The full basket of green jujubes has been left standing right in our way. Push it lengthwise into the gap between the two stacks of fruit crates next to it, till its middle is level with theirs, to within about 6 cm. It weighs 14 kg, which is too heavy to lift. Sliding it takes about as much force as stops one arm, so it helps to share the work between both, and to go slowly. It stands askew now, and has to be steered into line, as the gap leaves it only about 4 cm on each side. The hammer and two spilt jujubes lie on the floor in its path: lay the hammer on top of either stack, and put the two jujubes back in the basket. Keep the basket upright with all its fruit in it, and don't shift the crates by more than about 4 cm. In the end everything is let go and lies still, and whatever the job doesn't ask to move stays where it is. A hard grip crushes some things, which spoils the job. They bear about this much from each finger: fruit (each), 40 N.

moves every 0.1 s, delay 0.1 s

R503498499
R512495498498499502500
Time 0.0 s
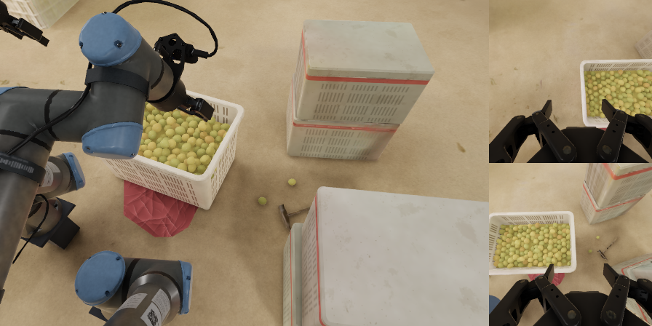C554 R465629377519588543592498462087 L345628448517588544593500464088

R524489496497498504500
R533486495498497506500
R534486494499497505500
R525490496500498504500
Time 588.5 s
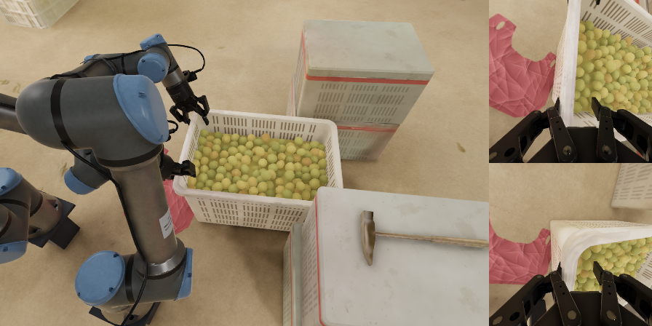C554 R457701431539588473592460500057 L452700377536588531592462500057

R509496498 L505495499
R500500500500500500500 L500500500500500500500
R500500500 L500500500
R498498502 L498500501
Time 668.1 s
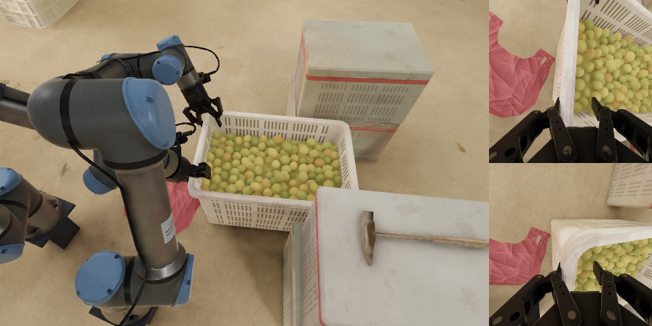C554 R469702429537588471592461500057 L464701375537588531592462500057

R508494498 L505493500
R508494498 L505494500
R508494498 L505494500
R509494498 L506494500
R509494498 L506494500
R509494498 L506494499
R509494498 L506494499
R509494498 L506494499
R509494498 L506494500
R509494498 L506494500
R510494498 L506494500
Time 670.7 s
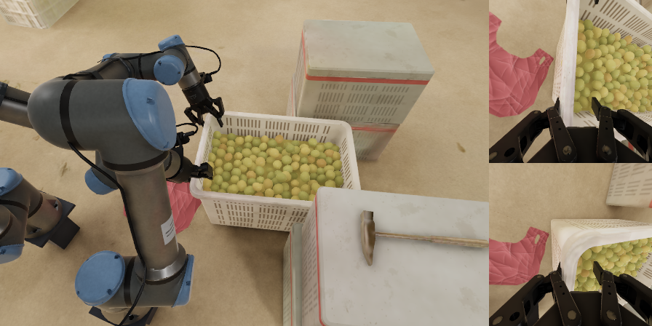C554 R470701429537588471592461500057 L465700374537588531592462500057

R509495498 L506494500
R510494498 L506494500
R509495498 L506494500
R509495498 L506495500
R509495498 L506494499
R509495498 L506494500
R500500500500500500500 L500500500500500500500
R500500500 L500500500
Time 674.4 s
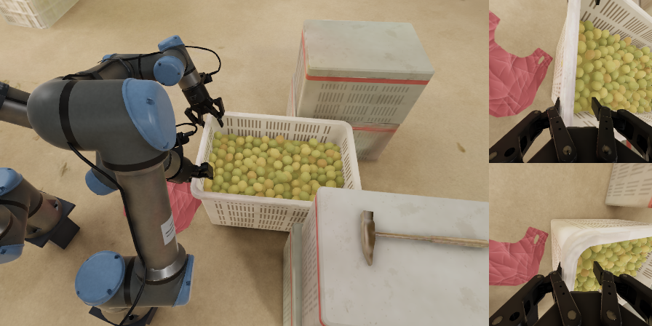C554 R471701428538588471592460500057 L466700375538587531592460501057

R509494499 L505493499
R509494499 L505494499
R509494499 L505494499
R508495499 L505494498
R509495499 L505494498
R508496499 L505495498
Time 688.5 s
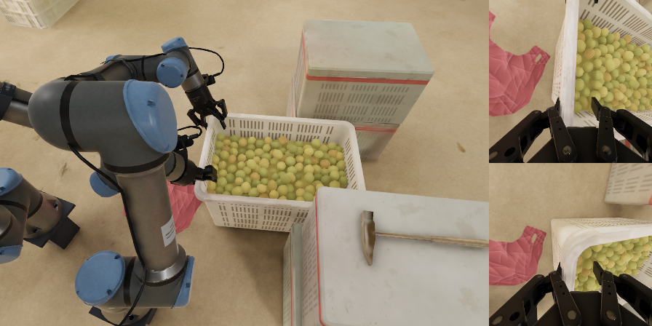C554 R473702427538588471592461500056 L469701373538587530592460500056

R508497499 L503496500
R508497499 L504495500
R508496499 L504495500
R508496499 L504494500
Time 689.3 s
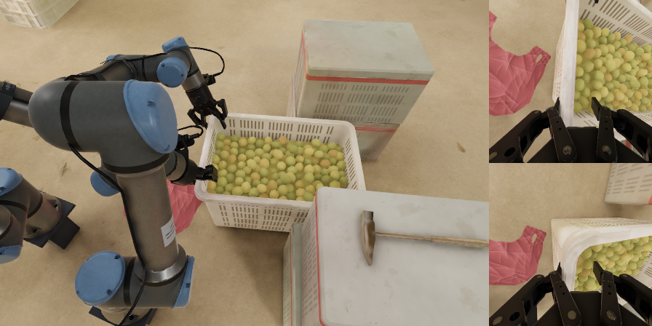C554 R473701427537588470592461500057 L469701373537588531592461500057

R508496499 L504494499
R509495499 L505493499
R509495499 L505493499
R509494499 L505493499
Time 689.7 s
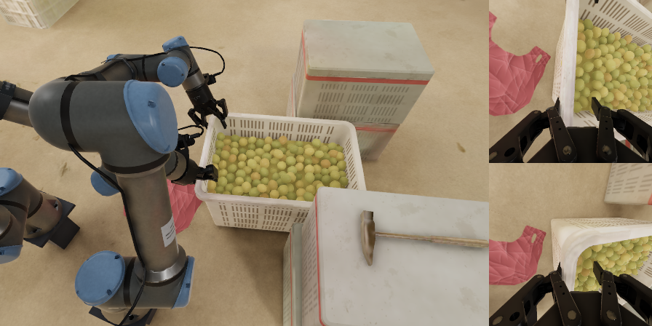C554 R473701427537588470592461500057 L469701373537588531592461500057

R509495499 L505493499
R509495499 L505493499
R509496499 L505494499
R509496499 L505494499
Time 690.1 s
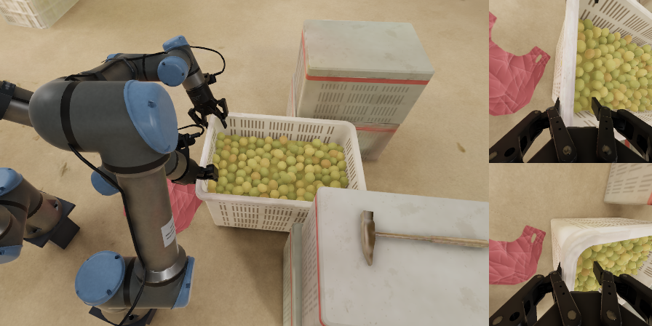C554 R474701427537588470592461500057 L469700373537588531592462500057

R509496499 L505494499
R509496499 L505495499
R509497498 L505495499
R509497498 L505495499
R509497498 L506495499
R510496498 L506494499
R510496499 L506494499
R509496499 L506494499
R510496499 L506495499
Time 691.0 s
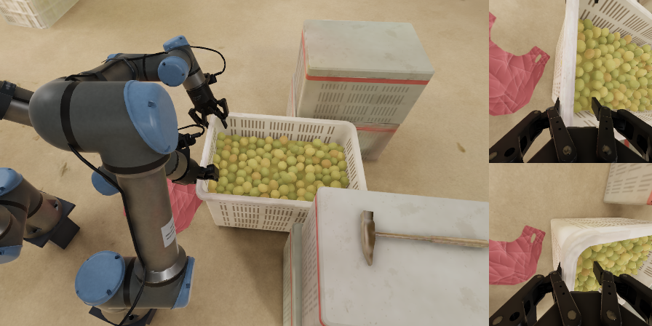C554 R474701427537588470592461500057 L470700373537588530592461500057

R509497499 L505495499
R509497499 L505495499
R509497498 L505495498
R509497498 L506495498
R509497498 L506495499
R509497499 L505495499
R500500500500500500500 L500500500500500500500
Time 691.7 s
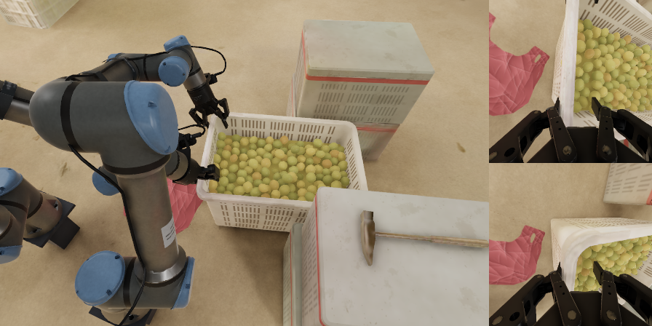C554 R474701427537588470592461500056 L470700373536588530592462500057

R500500500 L500500500500500500500
R500500500 L499496501
R496499501 L492498500
R495500501 L492498500
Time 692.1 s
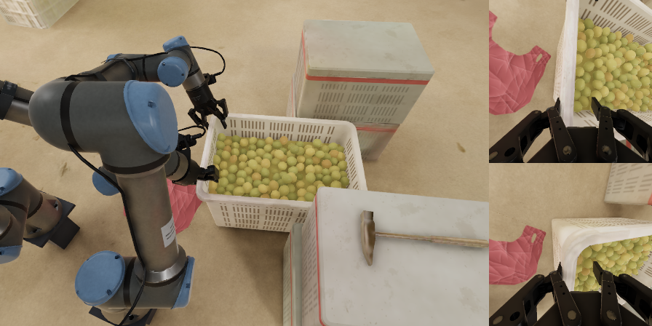C554 R473701427537588470592461500056 L469701373536588530593463500056

R496500500 L496499500
hold
hold
hold
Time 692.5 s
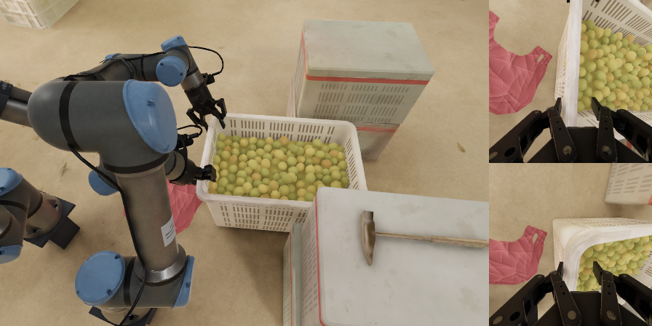C554 R472701427537588470592461500056 L468700373536588530593462500056

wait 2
R502501500500500499500 L501501500500500498500
R503501500500500498500 L502501500501500497500
R504502500 L503502500
R503502499 L503503500
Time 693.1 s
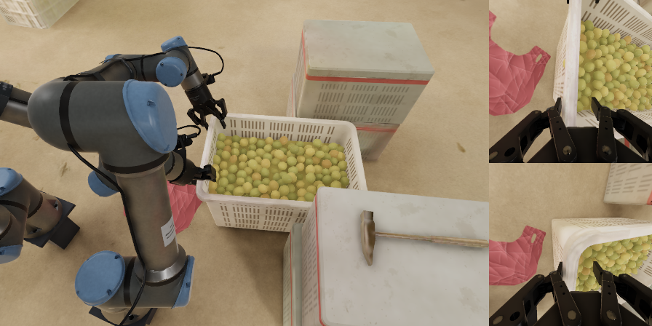C554 R473701427538588470592460500056 L468700373538587531592460500056

R503503499 L503504499
R504503499 L504503500
R504502500 L504501500
R504501500 L504499500
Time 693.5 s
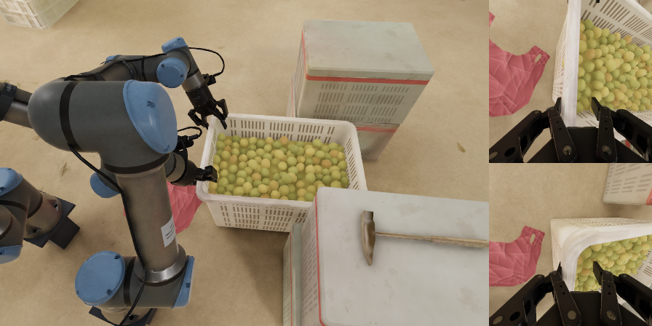C554 R474701427539587471591460500056 L469702373538587531592460500056

R505500500 L503497499
R506500500 L503498499
R507499499 L503497499
R507499499 L504497499
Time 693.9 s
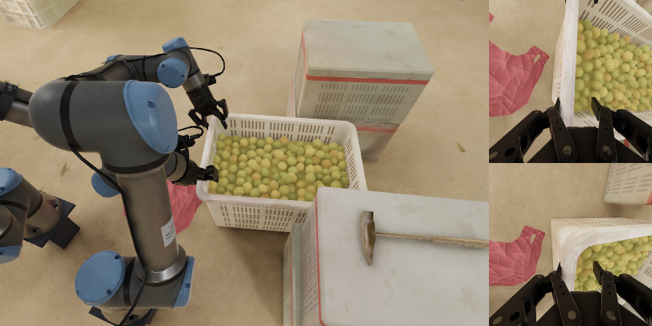C554 R474701427538588471592460500056 L470701373538587531592460500056

R508499499 L504496499
R508498499 L504496499
R508498499 L504495499
R509497499 L504495499
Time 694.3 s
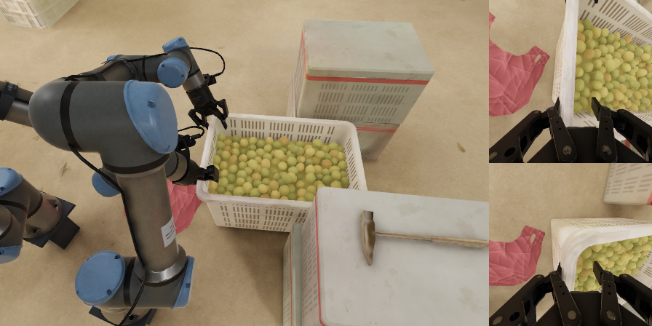C554 R474701427538588471592460500057 L470701373537588531592461500057

R509497499 L505494499
R509496499 L505494499
R509496499 L505494499
R510496499 L506493499
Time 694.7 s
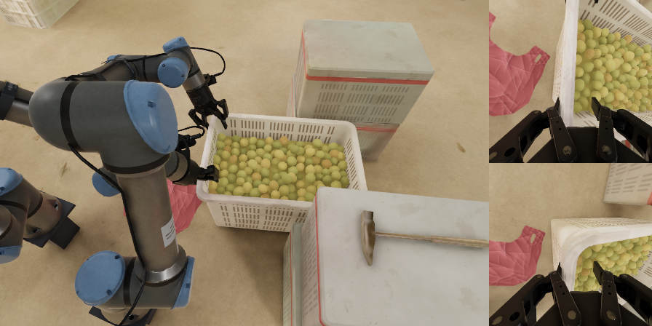C554 R474701427538588471592460500057 L470701373537588531592461500057

R509496499 L505493499
R510495499 L506493499
R510495500 L506492499
R510495499 L506492499
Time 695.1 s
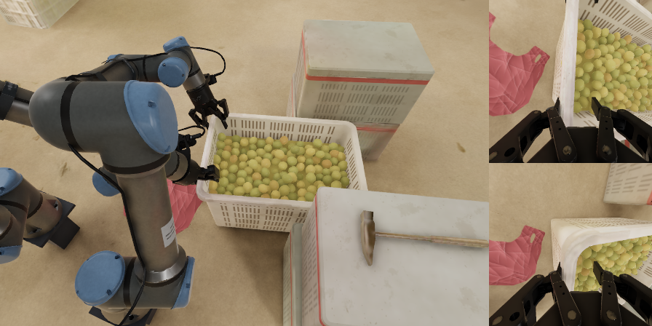C554 R474701427538588470592461500057 L470701373537588531592461500057

R510495500 L506493499
R500500500500500500500 L500500500500500500500
L500500500
R498497501 L500499500
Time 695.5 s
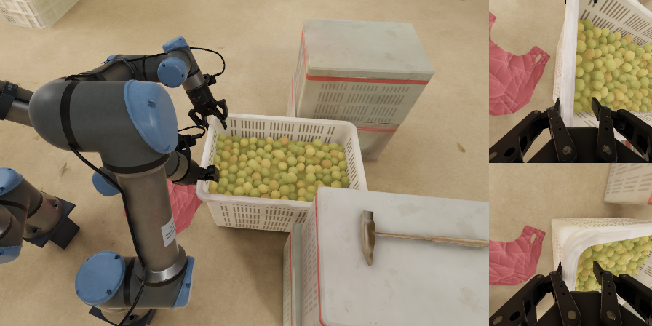C554 R474701427538588470592461500056 L470701373536588531592462500057

R498497501 L502498500
R499497501
hold
hold
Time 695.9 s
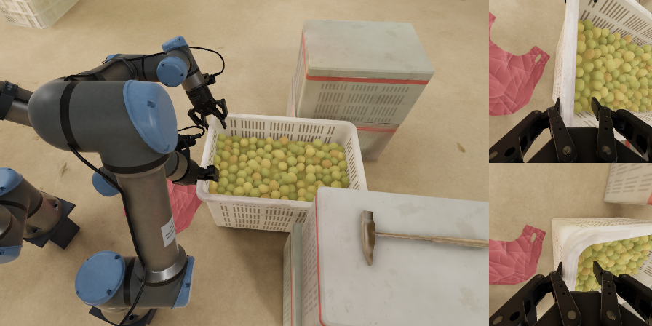C554 R473701427538588470592461500056 L470701373537588531592461500056

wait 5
R501501500 L500501500500500499500
R502502500500500498500 L499502500500500497500
R503503499 L498503499
R503504499 L498503499
R504504499 L499501500
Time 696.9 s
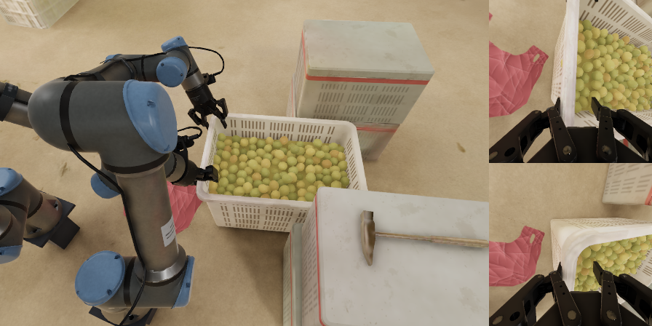C554 R474701427539587471591459500056 L470701373539587531591459500056

R504502499 L501499500
R505502499 L502498500
R506501498 L503497500
R507500498 L503497500
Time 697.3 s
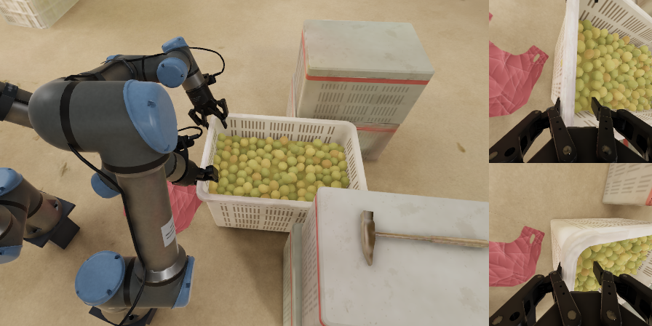C554 R474701427539588471592460500056 L470701373539587531591459500056

R507500498 L503497499
R508499498 L503497499
R508499498 L503496499
R508498498 L504496499
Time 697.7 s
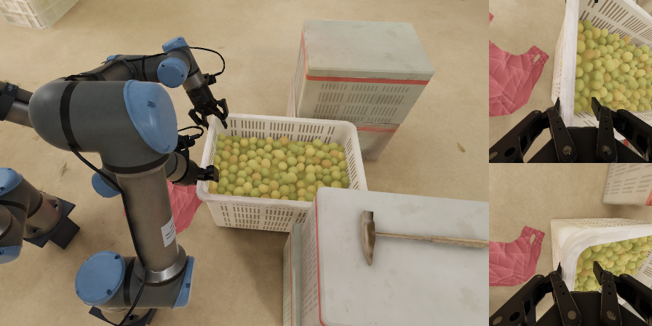C554 R474701427538588471592460500057 L470701373538587531592460500057

R509498498 L504495499
R509498498 L504495499
R509497498 L504494499
R509497498 L505494499
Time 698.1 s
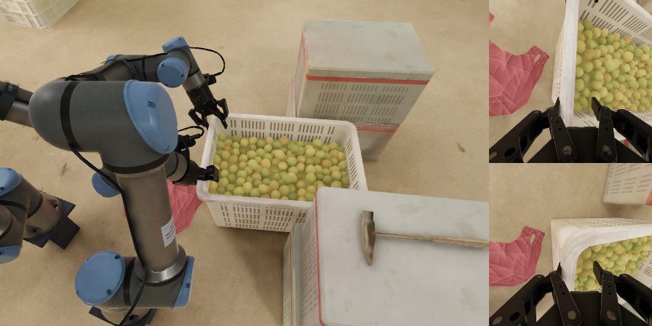C554 R474701427538588471592460500057 L470701373538587531592460500057

R509497498 L505494499
R510496498 L505493499
R509496498 L505493499
R510496499 L505493500
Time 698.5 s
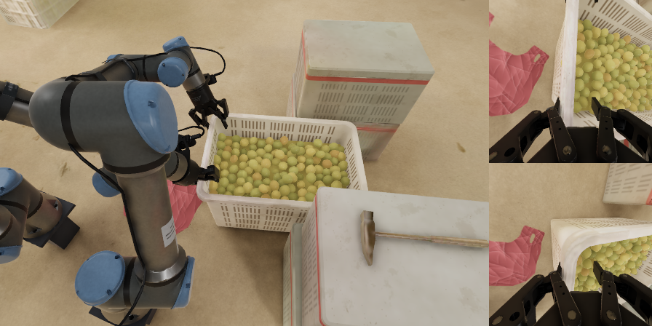C554 R474701427538588470592460500057 L470701373538587531592460500057

R509496498 L505493500
R510496498 L505493499
R509496498 L505493499
R509496498 L505493499
R509497498 L505494499
R510497498 L505494500
R509497498 L505494500
R510497498 L505494499
R510497498 L506494499
R510497498 L506494499
R510497499 L506494500
R510497499 L506494500
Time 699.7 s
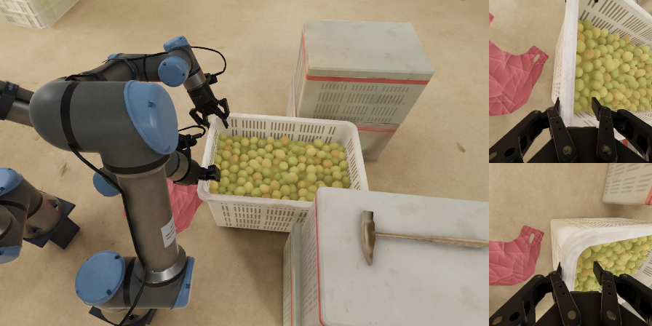C554 R475701427538588470592460500057 L471700372538587531592460500057

R510497498 L506494500
R510497498 L506494499
R500500500500500500500 L500500500500500500500
R500500500 L500500500500500500500
R499500500 L499497500
R495500500 L491500500
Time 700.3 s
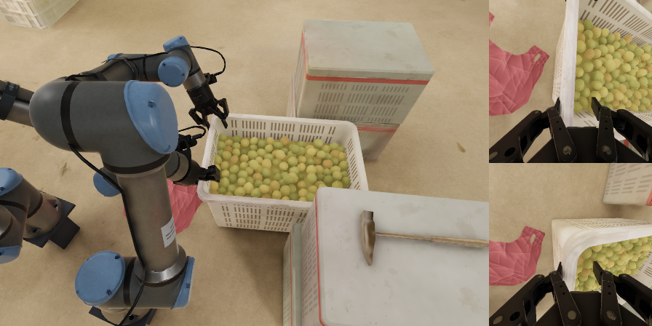C554 R474701427538588471592461500056 L471701372537588531592461500056

R494500501 L491500500
R495500501 L496499501
hold
hold
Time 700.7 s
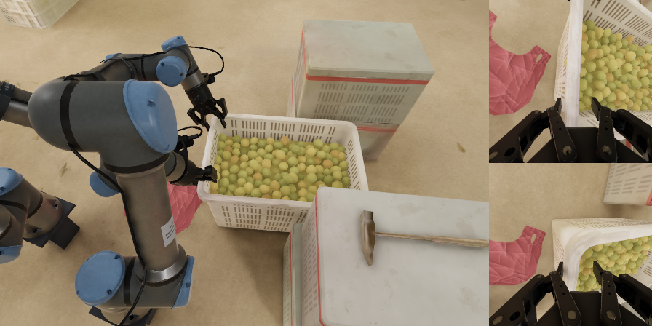C554 R473701427538588470592460500056 L468701372537588530592461500056

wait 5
R502501499 L501500500500500499500
R503502498500500499500 L502501499500500498500
R505503497 L503502499
R505503497 L503503499
R505502497 L504503499
R505502497 L505501498
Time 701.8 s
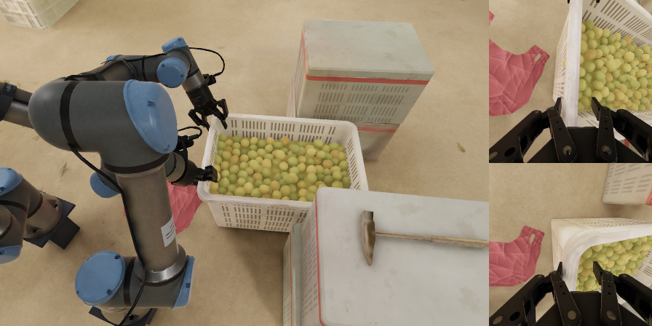C554 R474701427539587471591459500056 L469701372538587531591460500056

R505502497 L504500498
R504500498 L503499499
R504499499 L503498500
R505499498 L503498499
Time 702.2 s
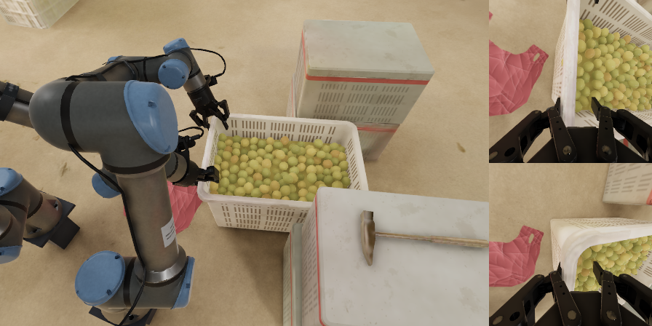C554 R475702426539587471591460500056 L470701372539587530591459500056

R506498498 L503498499
R507498498 L504497499
R507497498 L504497499
R507497498 L504496499
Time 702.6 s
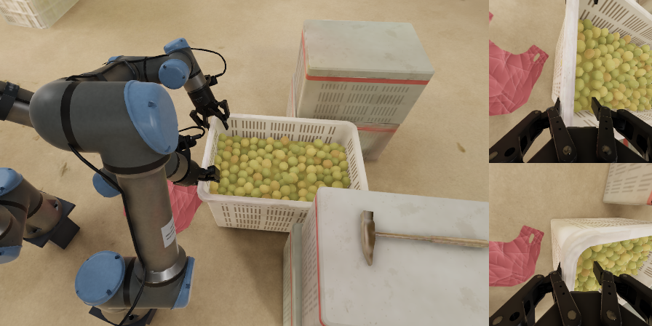C554 R475702426538588471592460500057 L471701372538587530592460500057

R507496498 L504496499
R508496498 L505495499
R508496498 L505495499
R508495498 L505494499
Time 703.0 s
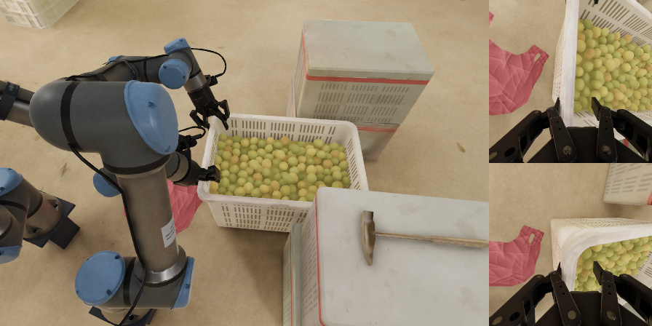C554 R475702426538588471592460500057 L471701372537588530592461500057

R508495498 L505494499
R509495499 L505494499
R509494499 L506493499
R509494499 L506493499
R509494498 L506493499
R508495498 L505494499
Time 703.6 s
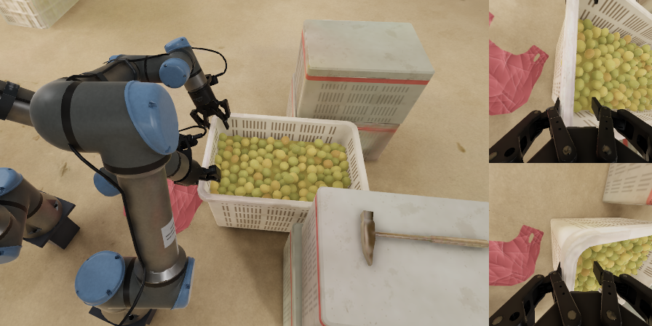C554 R476701426538588470592460500057 L471700372537588530592461500057

R508495498 L505494499
R508495498 L505494499
R509495498 L505494499
R509495498 L506494499
R509495498 L506495499
R509496498 L506495499
R509496498 L506495499
R509496499 L506495499
R509496499 L506495499
R509496499 L506495499
R509496499 L506495499
R509496498 L506495499
R509496498 L506495499
R509496498 L506495499
R510496499 L506495499
R500500500500500500500 L500500500500500500500
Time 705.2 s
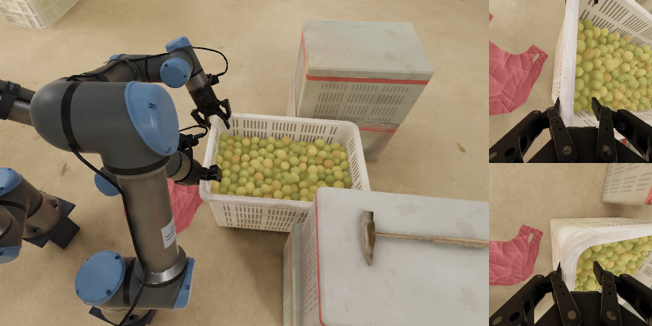C554 R476701426538588470592461500056 L472700372537588530592461500057

R500500500 L500500500
L498499500
R494500500
R495500499
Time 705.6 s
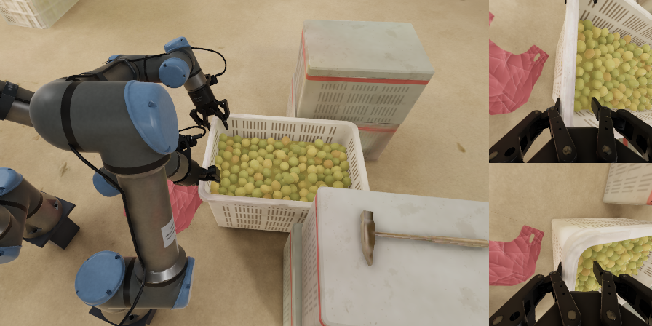C554 R475701426538588470592461500056 L471700372537588530592461500056

R496500499
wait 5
R502500500 L500502500
R503501500500500499500 L500503501500500498500
R504501500 L501503501
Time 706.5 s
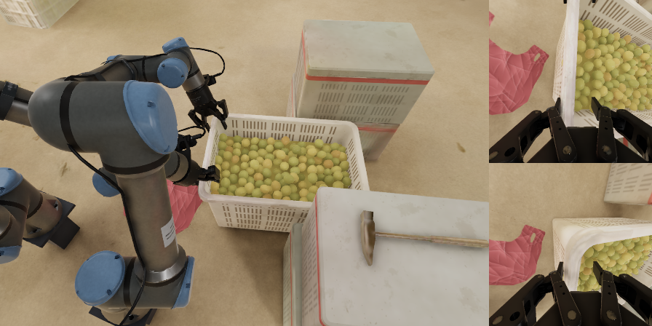C554 R474701426538588470592460500056 L471700372537588530592461500056

R504501500 L500503501
R504501500 L501503500
R505502500 L501504500
R505501500 L502502500
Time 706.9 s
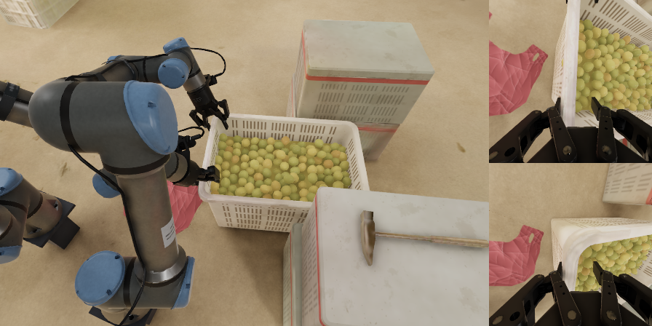C554 R475701426538587471592460500056 L471701372539587531591459500056

R504501500 L502500500
R505500500 L503498500
R506499500 L503497500
R506499500 L504497499
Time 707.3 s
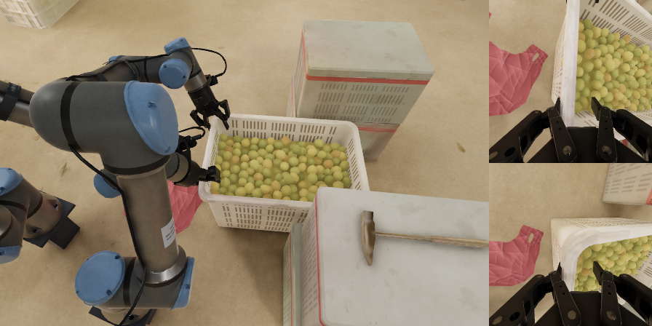C554 R476701426538588471592460500056 L471701372539587530591459500056

R507498500 L504497499
R507498500 L504496499
R508498500 L504496499
R508497500 L504495499
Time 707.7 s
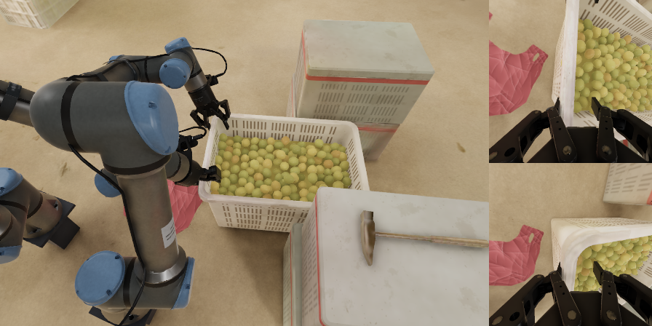C554 R476701426538588470592461500057 L472701372538587530592460500057

R508497500 L504495499
R508496500 L505494499
R509496500 L505494499
R509495500 L505493499
